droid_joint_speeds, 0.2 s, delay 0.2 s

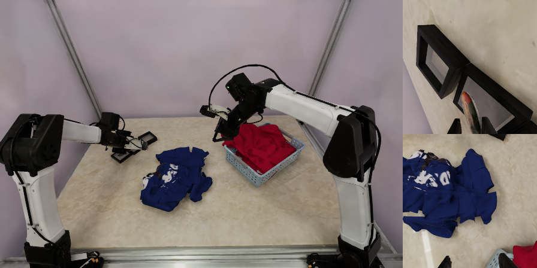R joints 35 119 115 -58 -23 -34, 370 -51 201, 14 58 -80, 97 -25 -1, 45. L joints -4 117 71 -4 7 97, 502 337 38, 62 -17 -76, -74 20 -64, 19. Camera -166 -3 662, 76 1 -65, 0 -100 -2

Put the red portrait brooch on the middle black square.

[0.00, 0.00, 0.00, 0.00, 0.00, 0.00, 0.50, 0.07, -0.51, -0.25, -0.29, 0.06, 0.07, 0.67]
